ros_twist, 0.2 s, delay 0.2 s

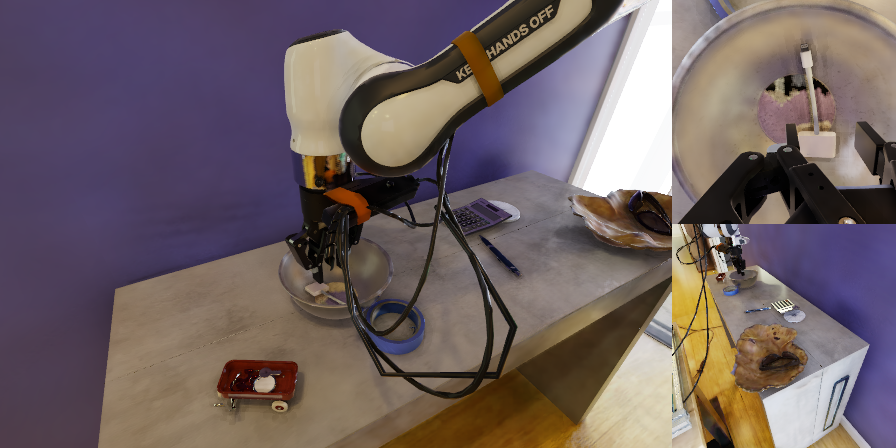R 530 546 81, 0 -1 -100, -15 99 -1, 46. Camera 143 754 443, 74 -42 -53, -51 -86 -3

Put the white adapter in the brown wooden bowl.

twist: {linear: {x: 0.002, y: 0.000, z: 0.001}, angular: {x: 0.00, y: 0.00, z: 0.00}}
gripper: {position: 0.046}
